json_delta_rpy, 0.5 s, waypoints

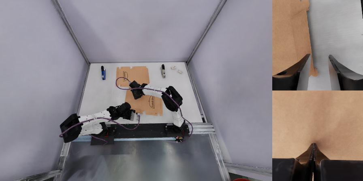R 296 28 19, 30 24 -92, 42 -90 -10, 0. L 129 73 45, 13 -61 -78, -93 20 -32, 31. Camera -140 39 951, 49 -1 -87, -3 -100 0

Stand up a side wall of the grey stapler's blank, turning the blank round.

{"right": {"position": {"x": -2.6, "y": -1.4, "z": -8.7}, "rotation": {"roll": -0.5, "pitch": 2.1, "yaw": 0.8}}, "left": {"position": {"x": 5.5, "y": 1.9, "z": -2.9}, "rotation": {"roll": -4.2, "pitch": -18.8, "yaw": 5.2}, "grip": 0.27}}
